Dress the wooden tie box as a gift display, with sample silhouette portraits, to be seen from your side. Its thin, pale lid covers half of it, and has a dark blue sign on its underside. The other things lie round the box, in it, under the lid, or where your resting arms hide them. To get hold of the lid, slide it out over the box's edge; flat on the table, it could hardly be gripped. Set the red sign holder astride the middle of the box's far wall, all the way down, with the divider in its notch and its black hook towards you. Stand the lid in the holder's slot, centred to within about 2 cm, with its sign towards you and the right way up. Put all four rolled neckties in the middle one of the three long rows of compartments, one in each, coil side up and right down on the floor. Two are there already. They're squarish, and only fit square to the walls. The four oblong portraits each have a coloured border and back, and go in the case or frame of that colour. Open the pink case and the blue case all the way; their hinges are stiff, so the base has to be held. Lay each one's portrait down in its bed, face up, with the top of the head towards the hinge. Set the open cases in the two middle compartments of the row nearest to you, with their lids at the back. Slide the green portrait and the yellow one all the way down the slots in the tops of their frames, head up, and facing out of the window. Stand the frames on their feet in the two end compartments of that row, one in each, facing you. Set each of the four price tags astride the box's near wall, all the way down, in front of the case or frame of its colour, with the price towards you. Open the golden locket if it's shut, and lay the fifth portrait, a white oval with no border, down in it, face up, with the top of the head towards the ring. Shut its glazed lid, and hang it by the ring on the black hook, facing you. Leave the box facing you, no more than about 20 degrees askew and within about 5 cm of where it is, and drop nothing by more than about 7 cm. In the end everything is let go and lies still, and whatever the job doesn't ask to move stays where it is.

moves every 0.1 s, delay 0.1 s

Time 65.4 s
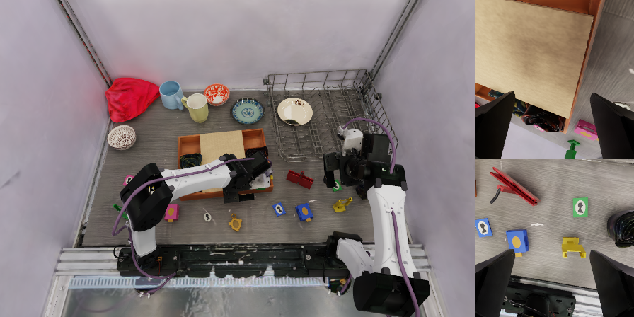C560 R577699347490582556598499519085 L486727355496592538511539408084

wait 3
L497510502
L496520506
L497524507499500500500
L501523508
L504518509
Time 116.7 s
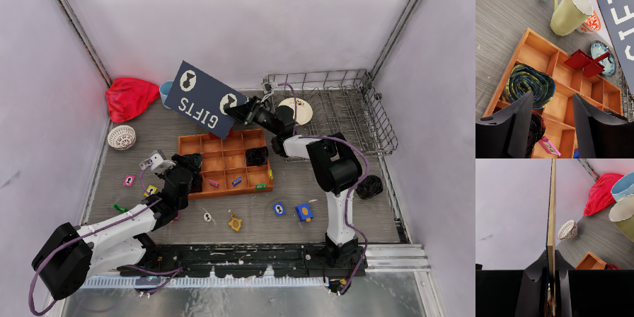C560 R486685406417481552522575563003 L452706368482524595576442529042

R499461490486520521498 L514463503516492473500
R500463491485520521498 L517460503516493472500
R500468491484519520498 L517458502516493470500
R501472492482519520498 L517455502516494469500
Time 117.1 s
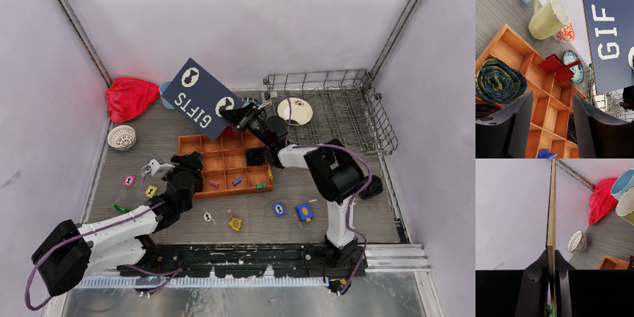C560 R483683402429482568521587545003 L457700368484517597560423523042

R501474491482519520498 L516455501516494469500
R502475491481520520498 L514456500515495469500
R502476491481520520498 L513457498514495469500
R503477491481520519498 L513457497513496469500
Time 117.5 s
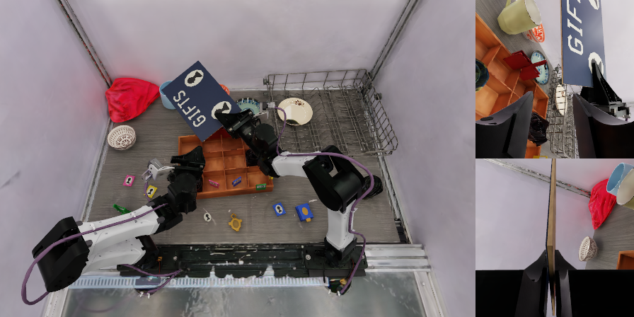C560 R480683398443489581515596524003 L463691367486509599537408514042

R506478495487516516498 L508465498510496476500
R506478495487515516498 L505468503509496478500
R506477495488515516498 L503471507508496480500
R504474494490513515498 L503474508507497482500
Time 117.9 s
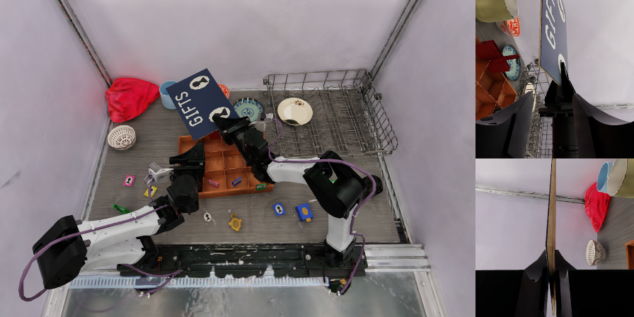C560 R478686396456500590509599505003 L466684366487504599517402506042

R503467495495509513498 L501478511505497486500
R505462499500507512498 L500483512504497491500
R506459502503505511498 L498487514503497494500
R505458501505504510498 L500489513502499496500
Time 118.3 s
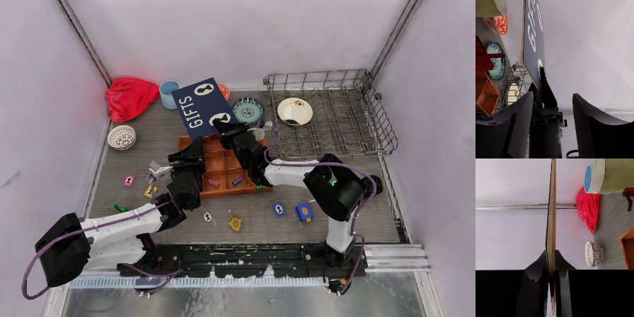C560 R478689394462508592506600494003 L466680368485502599506400503042

R503457500505503510498 L500489512502500496500
R502460499506502509498 L501487512503500496500
R501472498504501506498 L502489512502500497500
R499490498 L503490509502500498500
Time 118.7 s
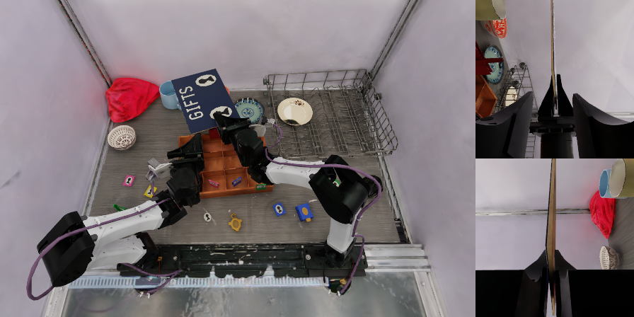C560 R480679395465502594498600498003 L465680371484502599505400503042

R498503499 L503488506502500497500
R497506500 L503488504503500497500
R498506500 L502488504503500497500
R498506500 L502489504502499497500
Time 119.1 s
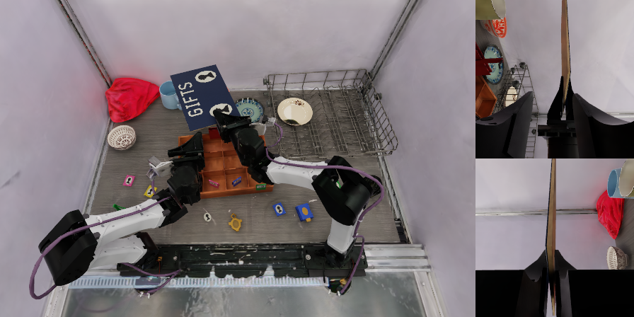C560 R480677395466500594496600499003 L465680372484502599505400503042

R498506500 L501490504
R498505500 L501491503
R498505500 L500495502
R499505501
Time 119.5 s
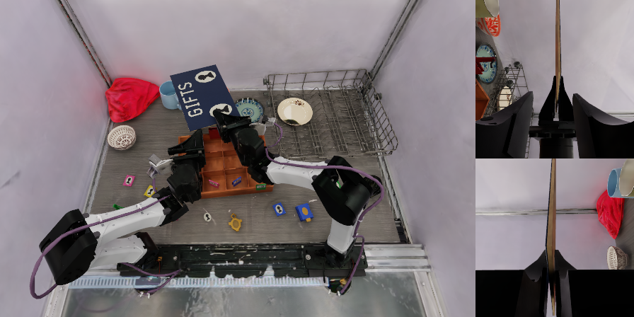C560 R480677395466500594496600499003 L466677373485501599502400501042

R499505501
R499505501
R499504500
R500503500
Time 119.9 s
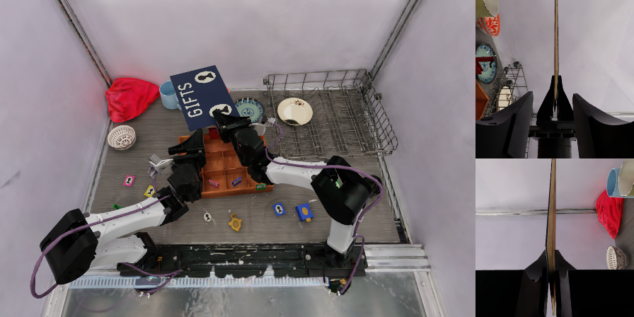C560 R479677395465500594496600498003 L466677373485501599502400501042

hold
hold
L498500510500500501489
L497500519500500501489
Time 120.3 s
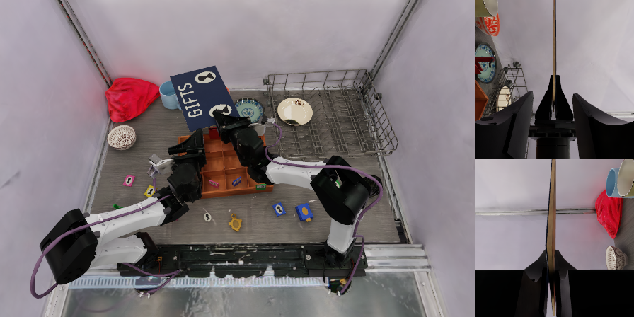C560 R479678395465500594497600498003 L466677373484501599502400501041

L497500528500501501485
L502498527501503500492
L506496520501505499494
L507495516502506499500
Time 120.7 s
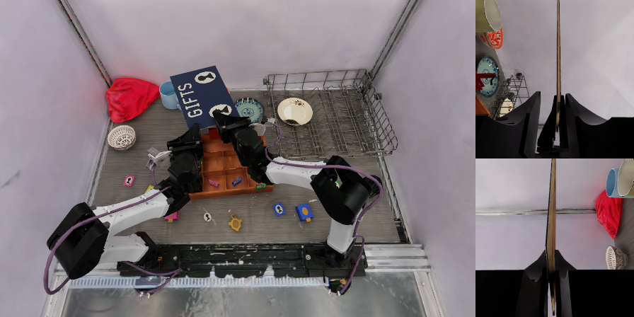C560 R479678395465500594497600498003 L463678382480502598504400503025

L507494513502506499500
L506495513502505499500
L506496510502505499500
L506495509502504499500
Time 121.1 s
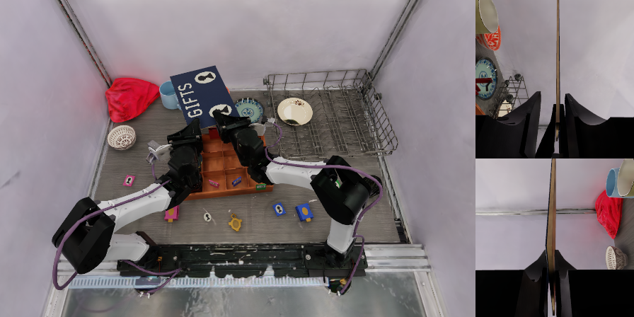C560 R479678395465500594497600498003 L463678386481503598503400503024

L505495508502504499500
L505495509502503499500
L505495509502503499500
L505496506502503499500
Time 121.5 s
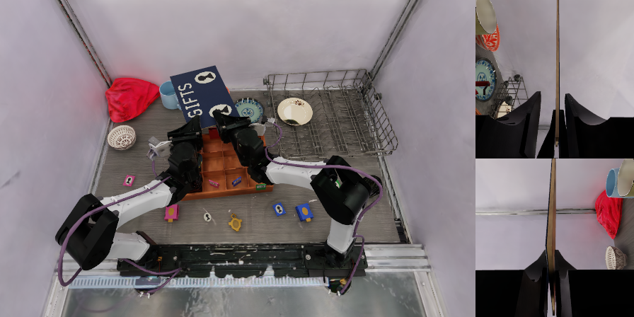C560 R479678395465500594497600498003 L463678389482503598504400503024

L505495503502503499500
L505495500502503499500
L505494500502503499500
L504494500502503499500
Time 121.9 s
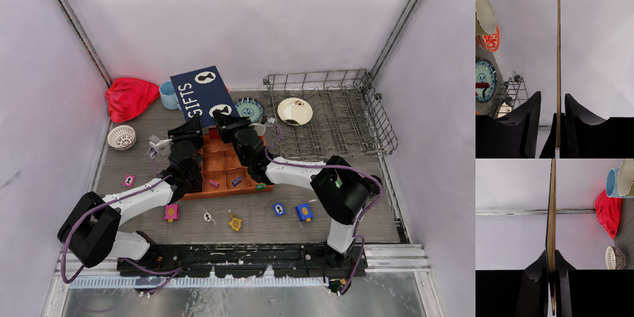C560 R479678395465500594497600498003 L463678390482503598504400504024

L504494500502503499500
L504495500502503499500
L503496499
L501497499
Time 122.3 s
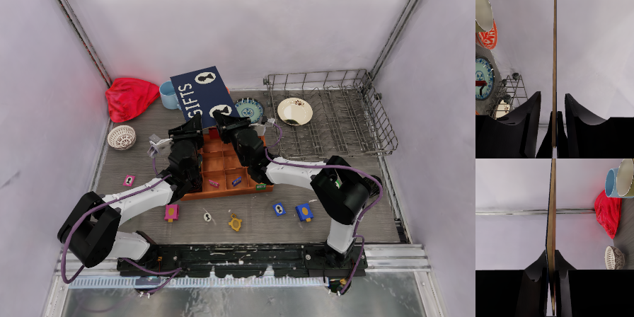C560 R479678395465501594497600498003 L464678390484502599503400503024

hold
hold
hold
hold
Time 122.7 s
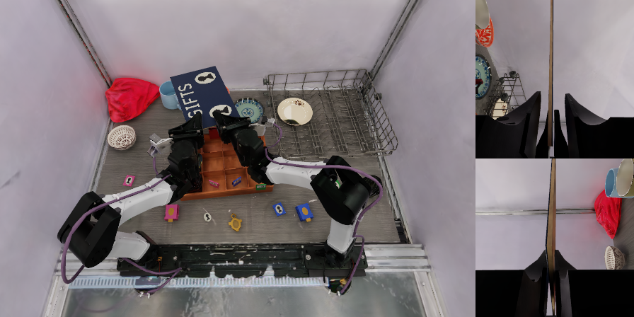C560 R479678395465501594497600498003 L464677390485501599502400502024

hold
L499501499500499500476
L499501499500499500476
L499501499500499500486
hold
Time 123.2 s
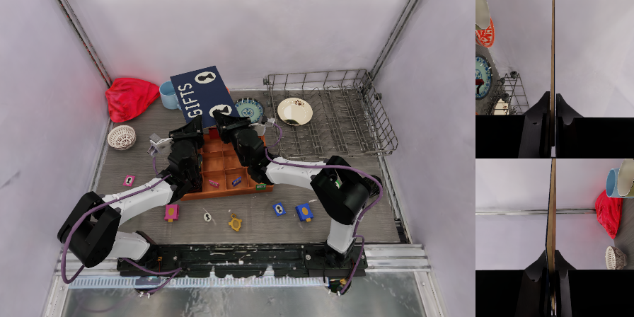C560 R479678395465500594497600499003 L464677390485501599503400502003

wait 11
R500501500500500500528
R500501500500500500528
R500501500500500500524
L502502500
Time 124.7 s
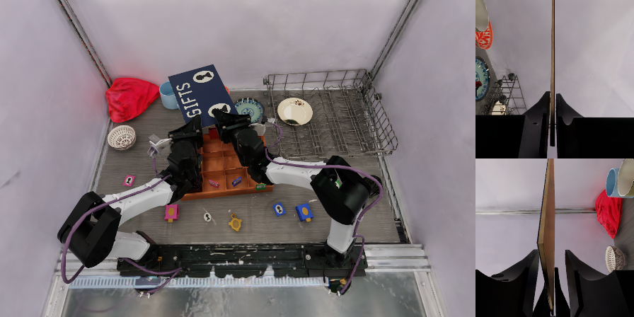C560 R479678395465500594497600499029 L463676390484500599501400501003

L503503500
L503503500498502502498
L502503500
L502503500
L502503500
L503501500
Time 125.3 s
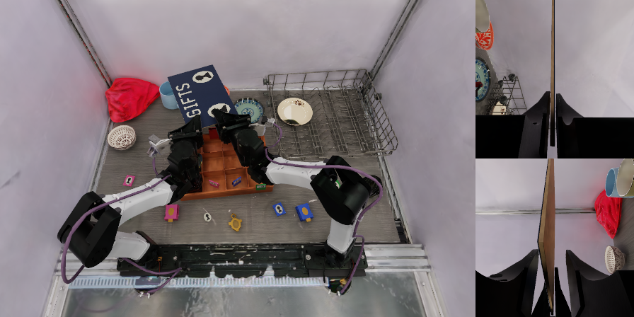C560 R479678395465500594497600499030 L463677390483501599502400501003

L502500500
L502499500
L501498500
L500497500
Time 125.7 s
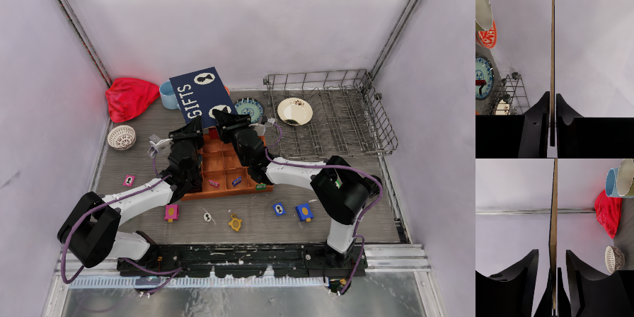C560 R479678395465500594497600499030 L464678390485502599503400503003

L500497500
L500497500
hold
hold
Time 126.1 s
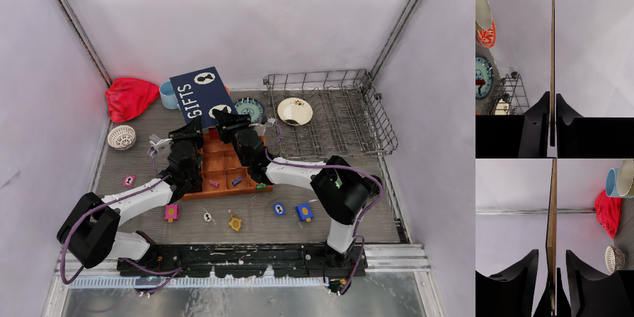C560 R479678395465500594497600499030 L464677390485502599503400502003

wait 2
R504501488
R509501476
R516500464499500498500
R520487456501500498500 L499498501
R516483466 L499495501503499497498
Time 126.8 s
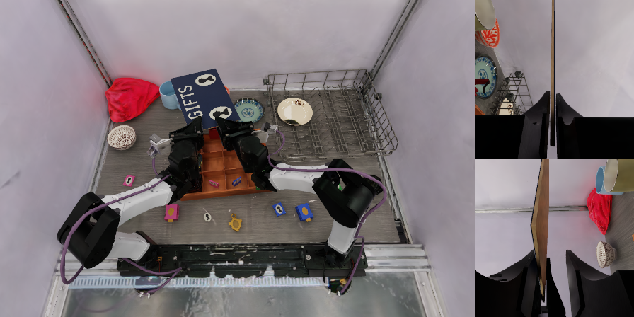C560 R482682388464503593499600496030 L464679390485503599505400504003

R523487483501500491508 L499495501503499497498
R530496497500500483508 L500495501502500498498
R537506501498498475512
R541508501497496471507
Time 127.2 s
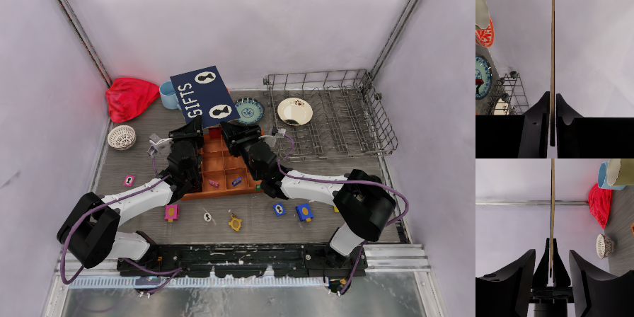C560 R488678382463503593504600498038 L464677390486501599503400502003

R541511496496493470512
R539518490494491468508
R540524484493490468513 L499500504502504506498
R540527481492489468508 L498499508504508513498
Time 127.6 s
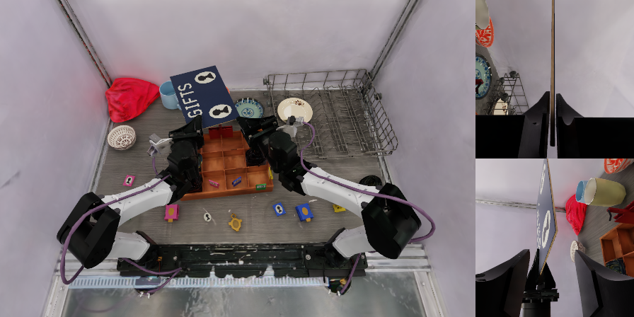C560 R502677383463513592527596498051 L464677390486501599503400501003

R529525482492490475506 L498499508504508513498
R530526480492490475500 L502503508505510518498
R532527478492490475500 L507507506504513521498
R529523480493492478500 L507510505503512520498
